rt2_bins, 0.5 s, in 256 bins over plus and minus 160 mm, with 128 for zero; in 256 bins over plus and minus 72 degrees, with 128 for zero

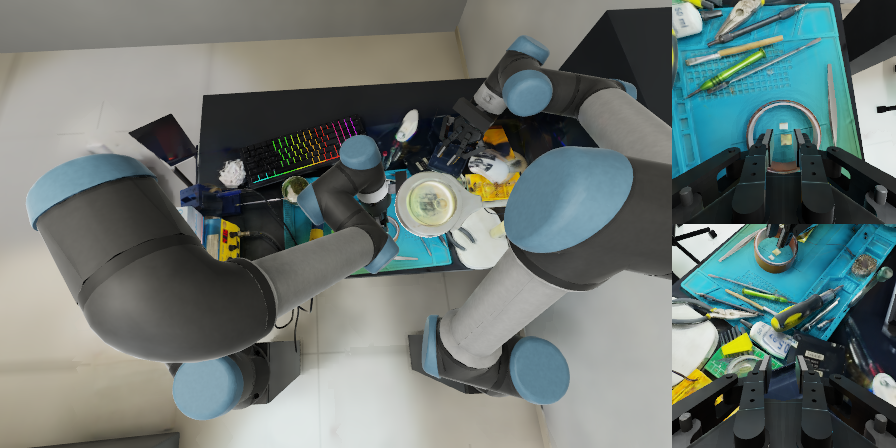R 524 -253 116, -32 38 -87, 76 64 0, 26. L 358 -72 61, -21 -26 -94, -98 12 18, 21. Camera 75 56 898, 32 0 -95, -5 -100 -2

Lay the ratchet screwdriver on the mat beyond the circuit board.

0 128 128 128 128 128 128 177 169 111 136 102 103 126 192
